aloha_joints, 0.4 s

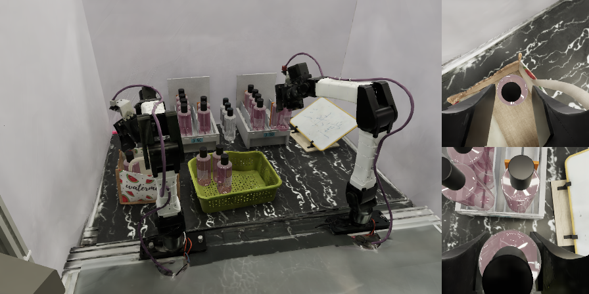R joints 18 95 82 -22 11 9, 458 -182 223, 83 7 -55, 7 -100 -2, 50. L joints 8 77 63 -35 -40 -35, 316 443 194, 41 71 -58, 86 -50 -1, 43. Camera -653 264 776, 83 -14 -54, -16 -99 0
[0.137, 1.352, 1.107, -0.618, -0.700, -0.614, 0.48, 0.319, 1.656, 1.436, -0.376, 0.198, 0.160, 0.56]

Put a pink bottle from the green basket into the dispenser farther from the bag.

[0.136, 1.351, 1.111, -0.624, -0.699, -0.617, 0.48, 0.316, 1.675, 1.452, -0.355, 0.240, 0.155, 0.11]
